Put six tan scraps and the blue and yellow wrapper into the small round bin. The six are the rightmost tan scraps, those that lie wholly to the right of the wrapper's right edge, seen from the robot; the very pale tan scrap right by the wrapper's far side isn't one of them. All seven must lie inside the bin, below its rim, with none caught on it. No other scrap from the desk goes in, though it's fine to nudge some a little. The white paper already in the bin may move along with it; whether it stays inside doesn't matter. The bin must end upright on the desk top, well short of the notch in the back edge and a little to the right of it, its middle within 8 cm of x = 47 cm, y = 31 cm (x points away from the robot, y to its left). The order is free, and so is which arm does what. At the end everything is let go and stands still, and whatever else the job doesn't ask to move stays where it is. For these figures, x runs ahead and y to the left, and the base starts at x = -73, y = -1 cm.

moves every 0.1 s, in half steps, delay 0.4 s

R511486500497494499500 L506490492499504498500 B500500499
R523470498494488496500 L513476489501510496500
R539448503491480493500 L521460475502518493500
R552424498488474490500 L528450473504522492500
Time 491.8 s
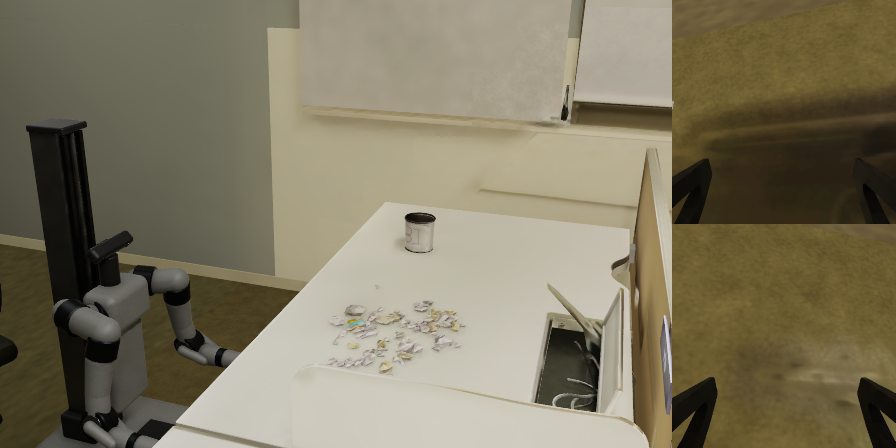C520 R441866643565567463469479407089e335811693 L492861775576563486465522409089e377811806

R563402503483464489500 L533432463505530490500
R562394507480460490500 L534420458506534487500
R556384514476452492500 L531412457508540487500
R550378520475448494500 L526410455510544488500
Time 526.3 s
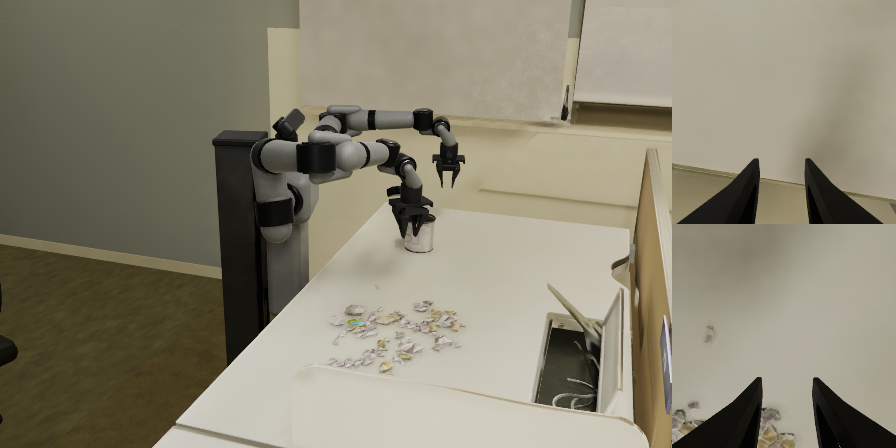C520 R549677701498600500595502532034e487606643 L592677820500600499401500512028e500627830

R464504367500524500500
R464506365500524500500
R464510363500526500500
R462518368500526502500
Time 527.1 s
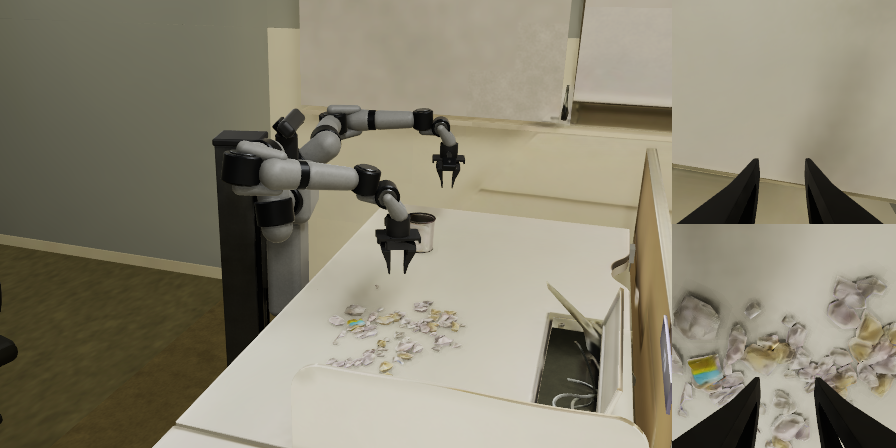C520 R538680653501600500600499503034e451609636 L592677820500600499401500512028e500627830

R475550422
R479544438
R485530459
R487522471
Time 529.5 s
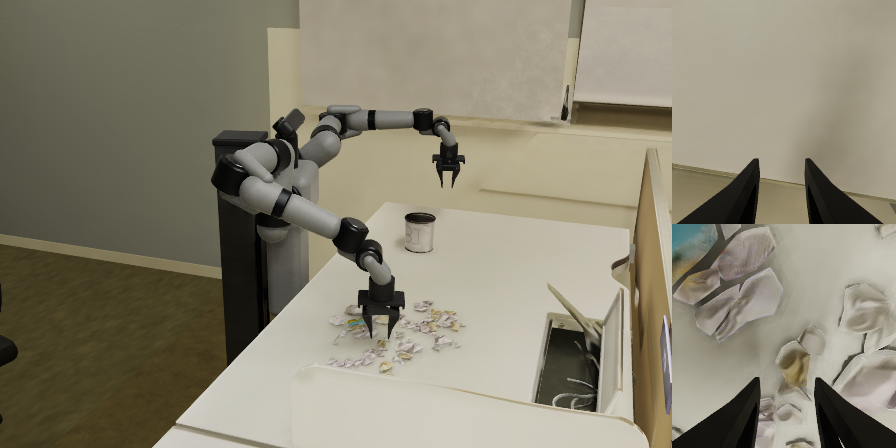C520 R528702616500600500600500494034e448613635 L592677820500600499401500512028e500627830

R502508500
R502504500
R504502502
R504504502
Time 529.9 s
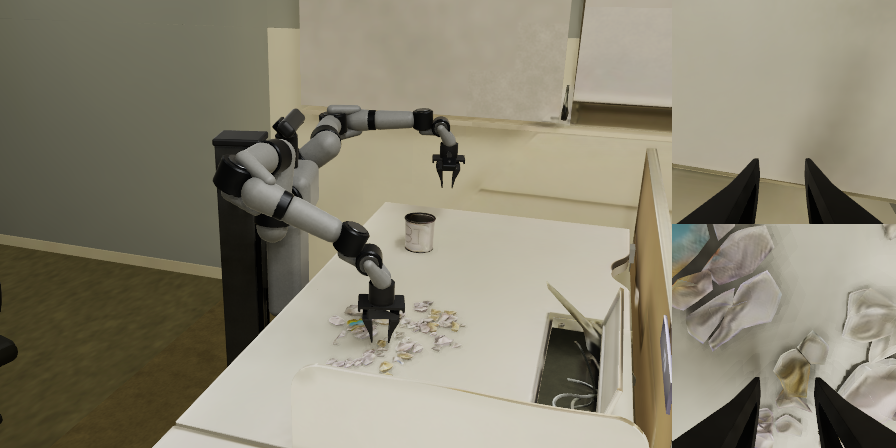C520 R528704617499600501600501495034e449613635 L592677820500600499401500512028e500627830

hold
R502500500500502500495
R502498500500502500495
R502498500500500500490
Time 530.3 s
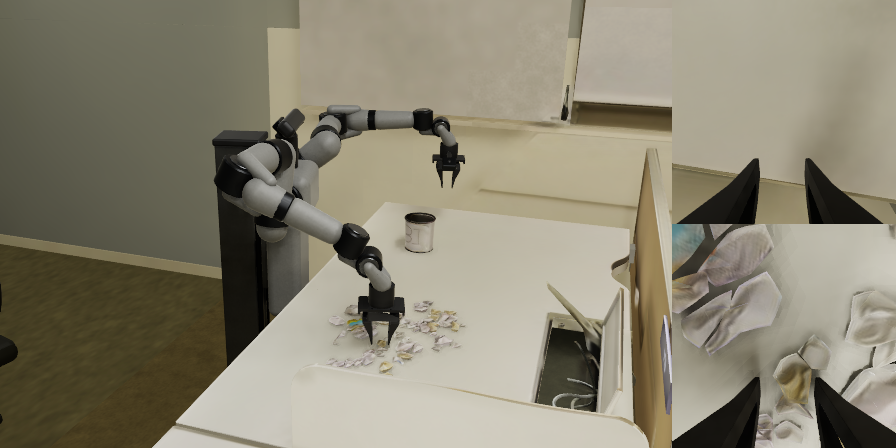C520 R528706617499600501600501495034e450613635 L592677820500600499401500512028e500627830

R502498502500500500490
R502498502500500500490
R500498502500500500490
R500498502500500500495
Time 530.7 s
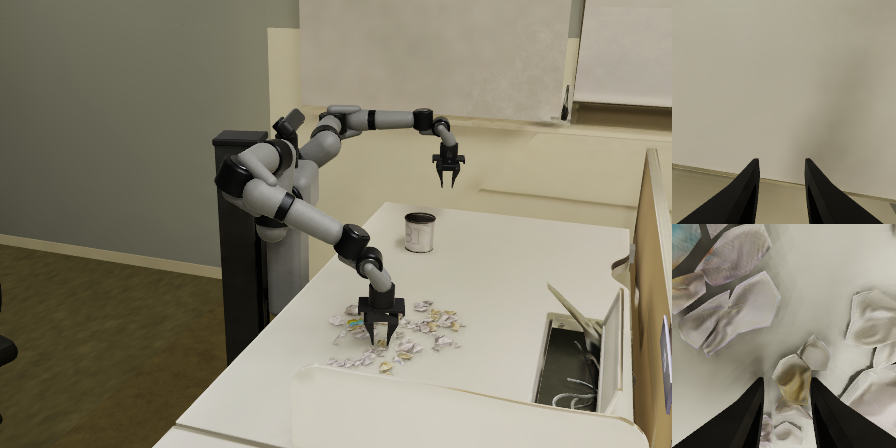C520 R528706617499600501600501495028e450613634 L592677820500600499401500512028e500627830

R500498500500500500495
R500498500500500500495
R500498500500500500505
hold
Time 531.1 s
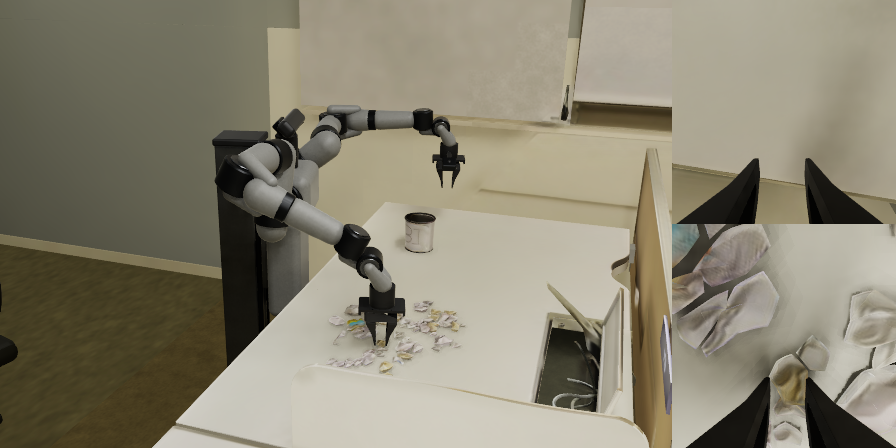C520 R528706617499600500600501495021e450613634 L592677820500600499401500512028e500627830

hold
R500478500
R500454500
R507418523
R516392546
R526396582
R526412600
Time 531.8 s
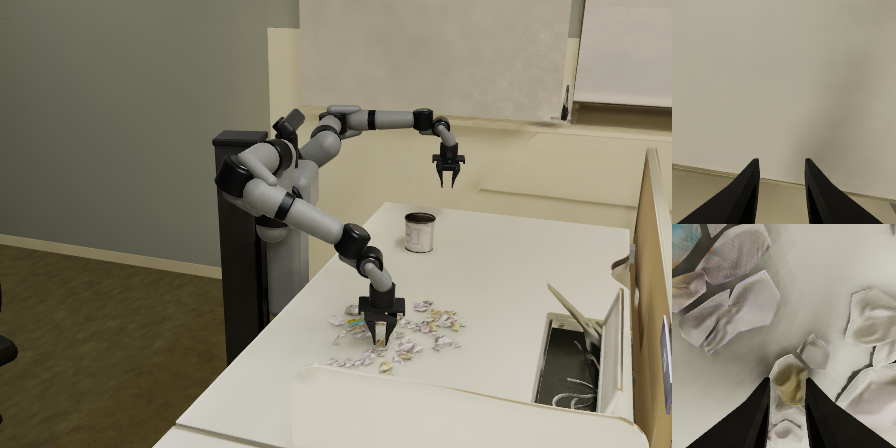C520 R528705617498600500600502495021e449613635 L592677820500600499401500512028e500627830

R528434619
R533444625500494498500
R534460635500486500500
R532470635500484500500
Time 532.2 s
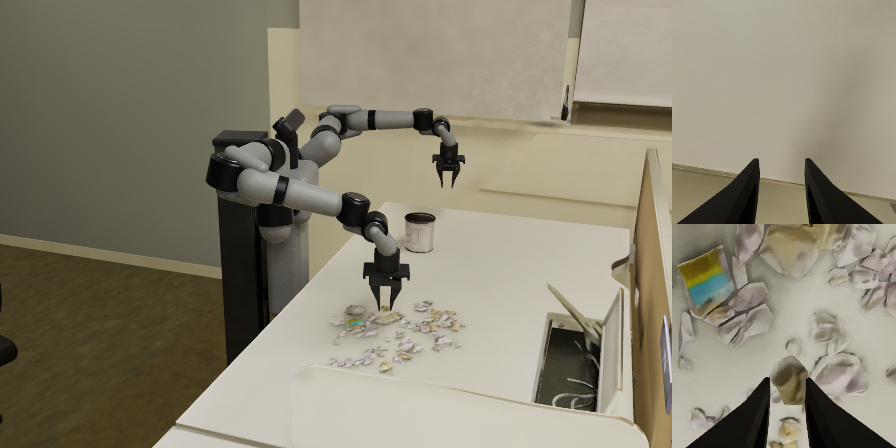C520 R531685631498600501600502493021e445611637 L592677820500600499401500512028e500627830

R532478635498484500500
R535484639498484500500
R537486641500484498500
R535486641500482498500
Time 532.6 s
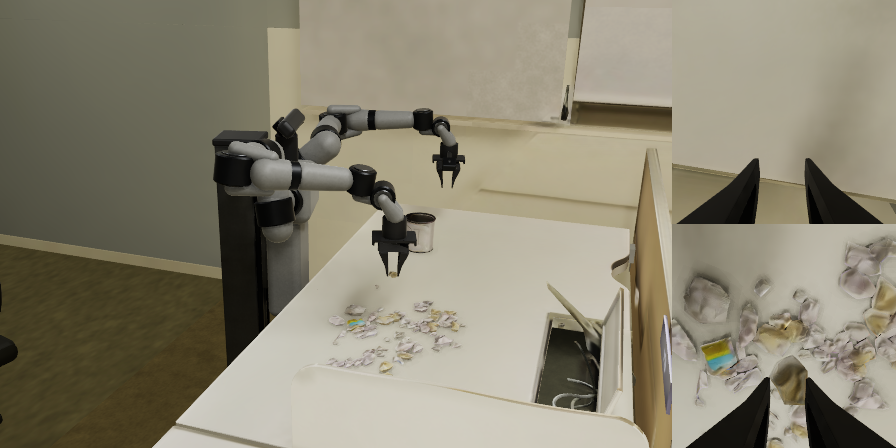C520 R537678653499600501600501497021e450609637 L592677820500600499401500512028e500627830

R533488641500482500500
R533490643500484500500
R533494641500484500500
R533492641502484500500
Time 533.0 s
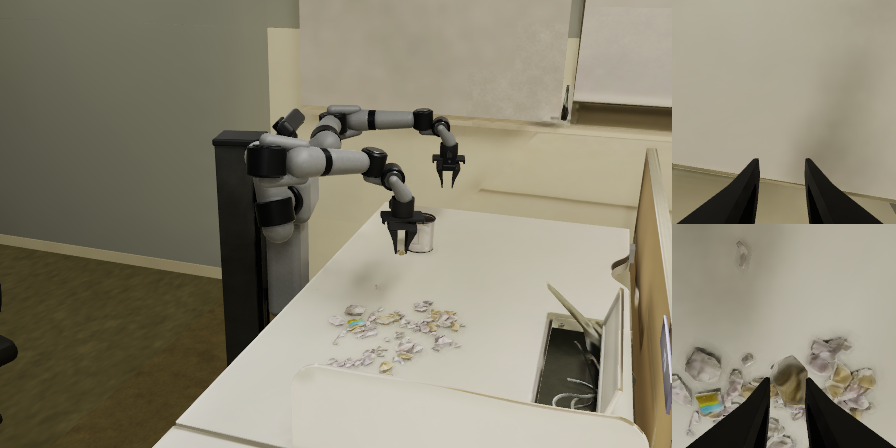C520 R545675683499600500600501507021e471605639 L592677820500600499401500512028e500627830

R531492643502484502500
R529492642500484502500
R527492644500484502500e596518595
R525492644500484502500e583520603
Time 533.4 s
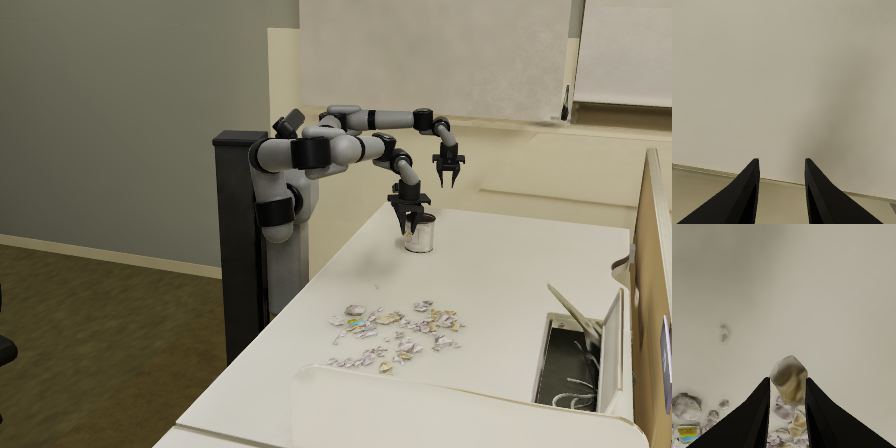C520 R550673708499600499599501517021e492603648 L592677820500600499401500512028e500627830

R527496642500484502500
R523498638500484502500
R518520621502486500500
R512544603502488500500
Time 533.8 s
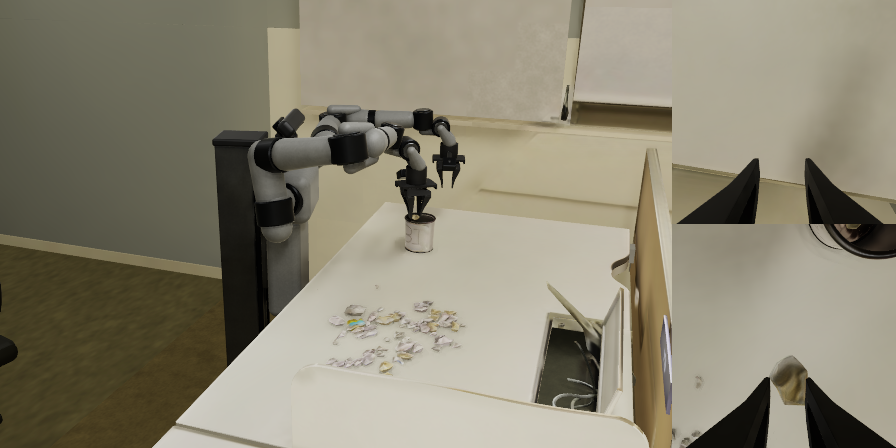C520 R558671735500600499597500526021e511605665 L592677820500600499401500512028e500627830

R505570558500492502500
R501582522
R500572504
R500556502
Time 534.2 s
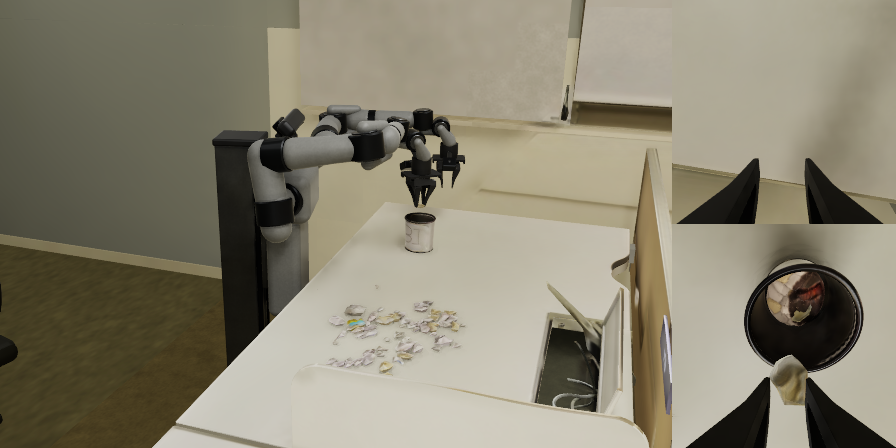C520 R563673759500600500594500533021e522609685 L592677820500600499401500512028e500627830

R500536504
R500526502
R504512502
R504504500
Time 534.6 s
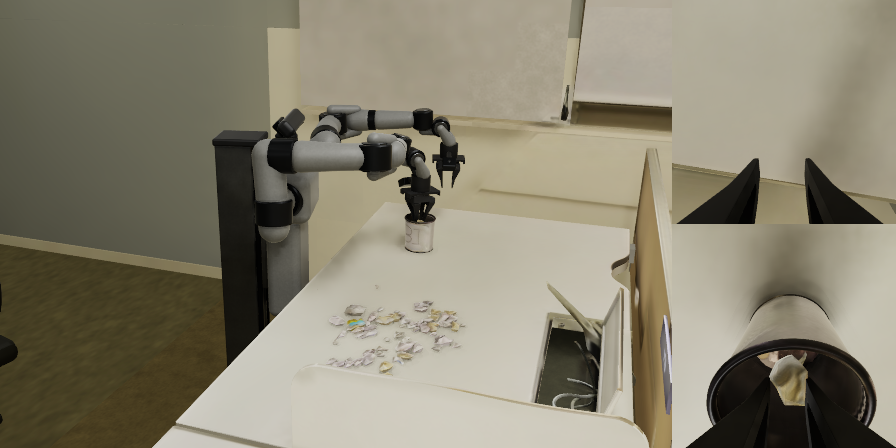C520 R563688764499600499593501536021e526617690 L591677820500600499401500512028e500627830

R504500500
R504498500
R504498500
R504498500
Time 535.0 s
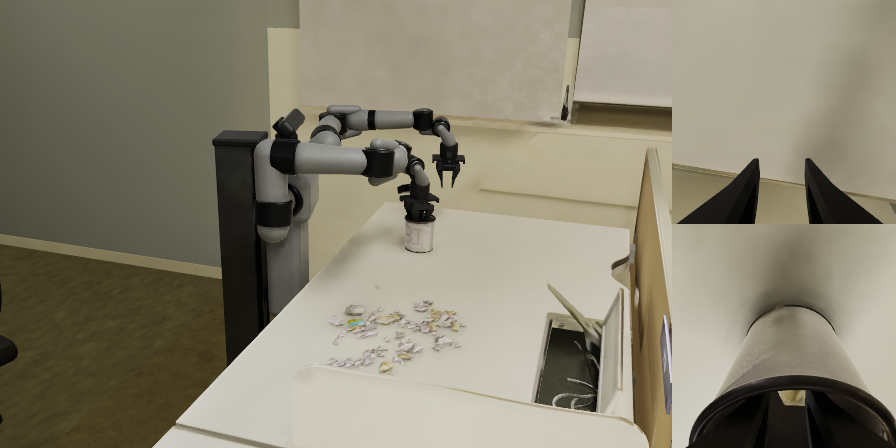C520 R563692765499600500593501536021e527620691 L591677820500600499401500512028e500627830

hold
hold
hold
R502498500500500500514
R502498500500500500506
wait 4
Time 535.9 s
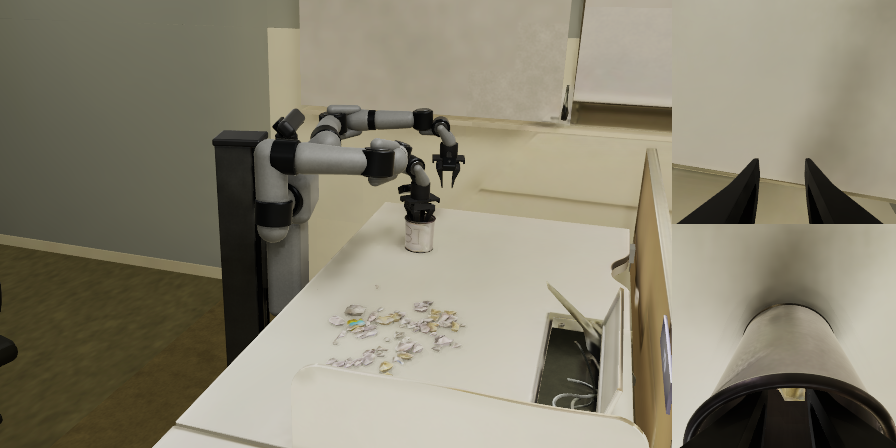C520 R563692764499600500593501536027e528621691 L591677820500600499401500512028e500627830

hold
R498478500
R498458500
R498416496
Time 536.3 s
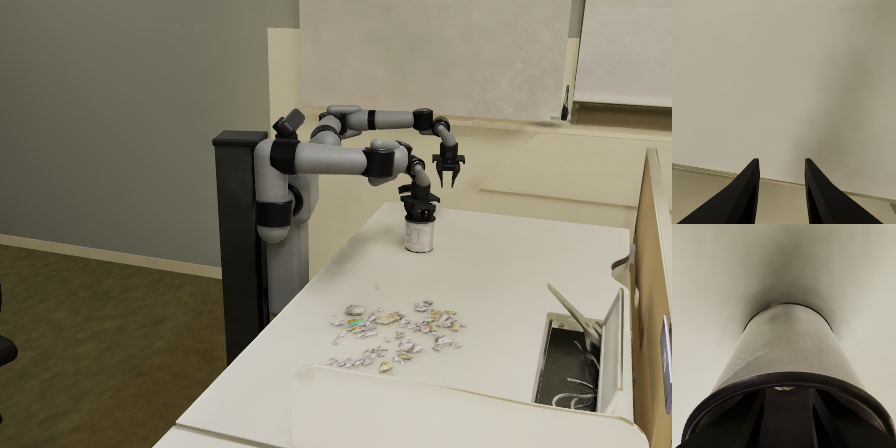C520 R564692764499600500593501536027e527619690 L591677820500600499401500512028e500627830

R501386488
R495408438500494500500
R487444391500490500500
R485484357498492502500
R491498352498492502500
R487504357498490502500
